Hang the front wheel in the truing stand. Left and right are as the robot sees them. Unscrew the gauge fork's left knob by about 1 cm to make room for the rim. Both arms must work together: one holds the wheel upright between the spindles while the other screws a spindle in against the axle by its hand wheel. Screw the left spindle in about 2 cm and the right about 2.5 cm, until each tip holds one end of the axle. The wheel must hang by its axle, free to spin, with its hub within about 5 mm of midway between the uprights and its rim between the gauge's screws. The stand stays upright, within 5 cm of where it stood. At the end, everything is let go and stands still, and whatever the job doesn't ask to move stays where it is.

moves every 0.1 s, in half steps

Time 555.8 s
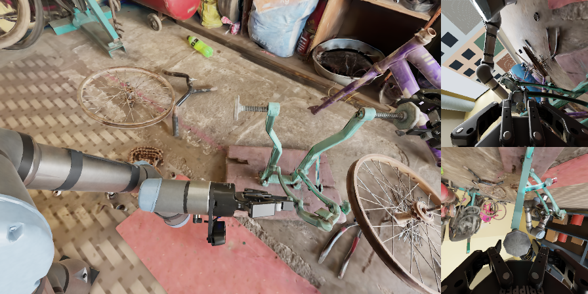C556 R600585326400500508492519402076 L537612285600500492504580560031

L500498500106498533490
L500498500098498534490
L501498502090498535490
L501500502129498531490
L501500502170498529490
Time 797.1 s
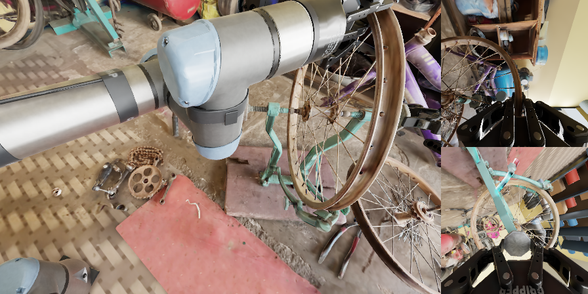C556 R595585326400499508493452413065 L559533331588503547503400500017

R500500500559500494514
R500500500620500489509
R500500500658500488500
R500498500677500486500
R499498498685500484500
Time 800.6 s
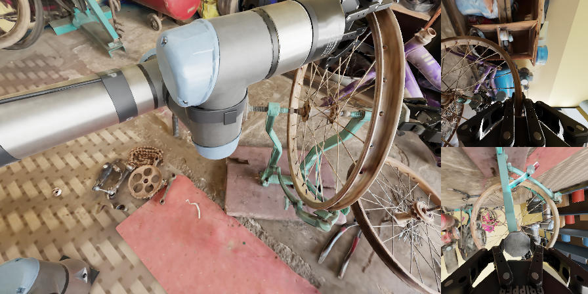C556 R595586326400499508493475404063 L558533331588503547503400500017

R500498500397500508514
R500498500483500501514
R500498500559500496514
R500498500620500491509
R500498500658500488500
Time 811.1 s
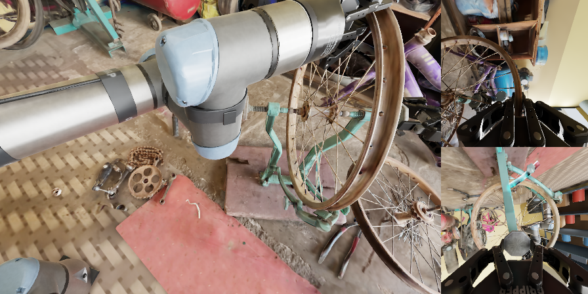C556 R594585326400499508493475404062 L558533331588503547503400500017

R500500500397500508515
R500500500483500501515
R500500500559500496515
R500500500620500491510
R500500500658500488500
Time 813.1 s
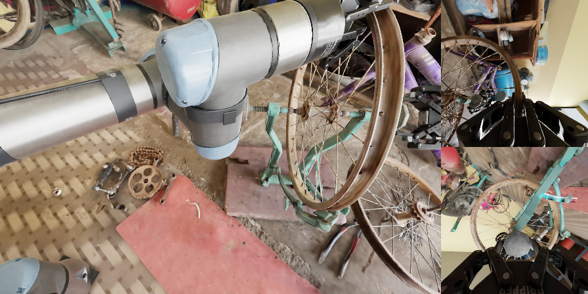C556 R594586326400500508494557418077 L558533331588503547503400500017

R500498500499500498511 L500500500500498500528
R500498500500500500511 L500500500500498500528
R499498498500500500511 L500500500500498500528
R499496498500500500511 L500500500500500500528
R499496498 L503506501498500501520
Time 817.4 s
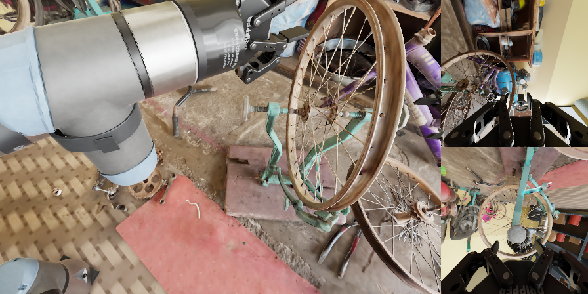C556 R609585325400499507493520402088 L527529319588503548503400501045

L482494495
L484496494
L485496496
L487496495
L488496497
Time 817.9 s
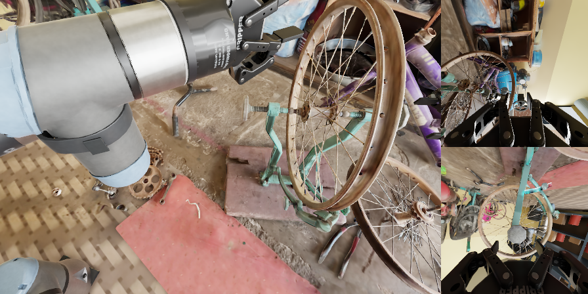C556 R609585325400499507493520402088 L525528318588503548503400501045

L489496496
L489496496
L489496496
L491496495
L491496495
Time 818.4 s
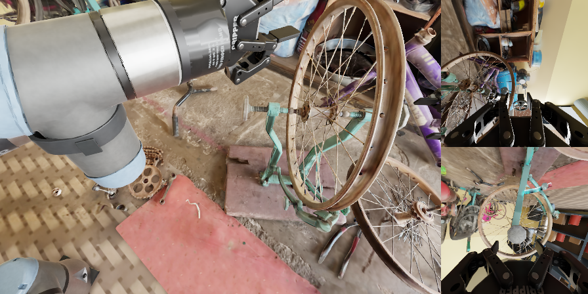C556 R609586325400499507493520402088 L524528318588503548503400501045

L492496497
L492496497
L490496498
L490496498
L489496496
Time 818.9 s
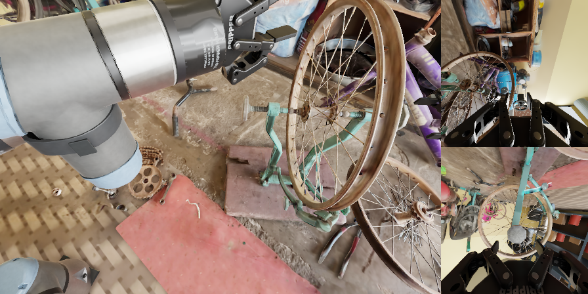C556 R609585325400499507493520402088 L523528318588503548503400501045

L492498497
L495498498
L497498497
hold
hold
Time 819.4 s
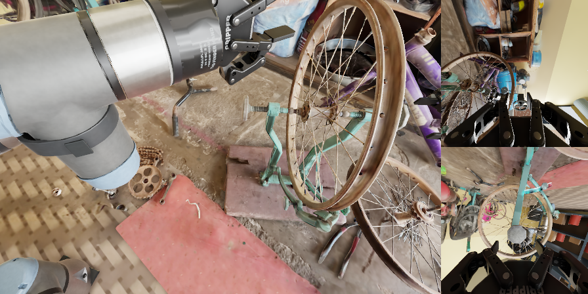C556 R609585325400499507493520402088 L522527317588503548503400500045

hold
hold
hold
hold
hold
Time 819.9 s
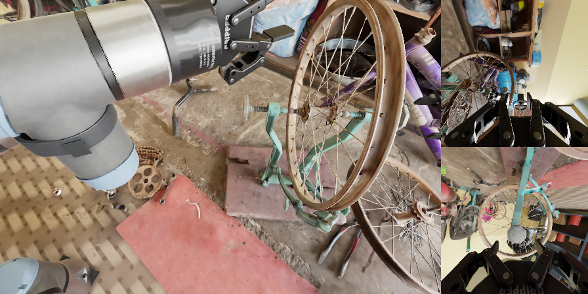C556 R609585325400499507493520402088 L522527317588503548503400500045

hold
hold
hold
hold
hold
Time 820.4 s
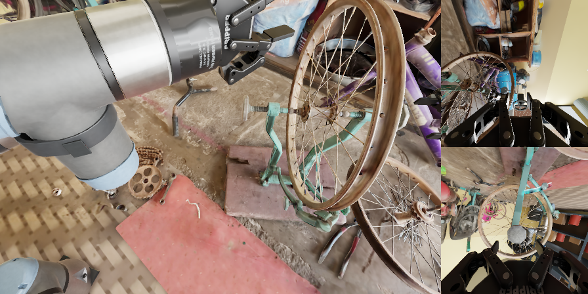C556 R609585325400499507493520402088 L522527317588503548503400500045

done
